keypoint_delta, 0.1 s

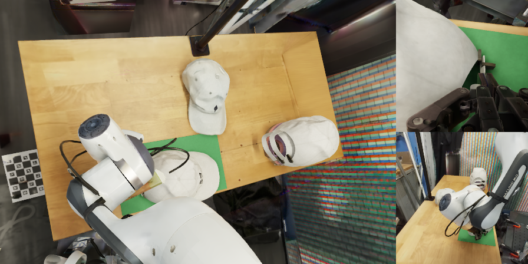R 142 856 -60, 40 81 -42, -88 21 -42, 3. Camera 886, 37 92 13, 93 -38 0

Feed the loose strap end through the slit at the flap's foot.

R502500496495501498503499502
